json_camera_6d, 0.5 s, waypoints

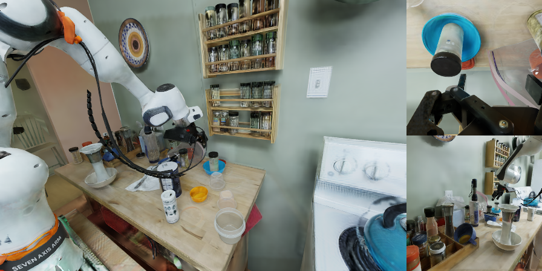R -26 51 819, 34 66 67, -83 -13 54, 80. Camera 482, -9 -93 -35
{"arm": {"position": [-0.026, 0.051, 0.819], "rotation": [-0.447, 0.736, -0.508, -0.829, -0.128, 0.544], "gripper": 0.080}}

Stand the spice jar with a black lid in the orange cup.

{"arm": {"position": [-0.116, 0.053, 0.865], "rotation": [-0.462, 0.733, -0.499, -0.817, -0.132, 0.561], "gripper": 0.080}}
